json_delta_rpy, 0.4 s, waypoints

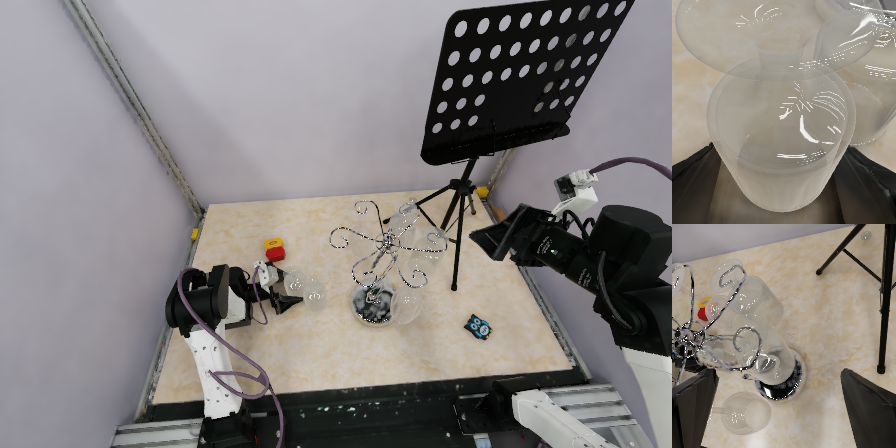R 251 -245 402, 91 27 -32, 12 -90 -41, 86. L 371 185 20, 25 -97 -7, -97 -25 1, 78. Camera -60 75 845, 64 -3 -77, -7 -100 -2

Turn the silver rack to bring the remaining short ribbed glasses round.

{"right": {"position": {"x": 0.1, "y": -0.1, "z": 0.2}}, "left": {"position": {"x": -6.4, "y": 23.9, "z": 62.7}, "rotation": {"roll": 0.4, "pitch": 0.5, "yaw": 0.6}, "grip": 1.00}}
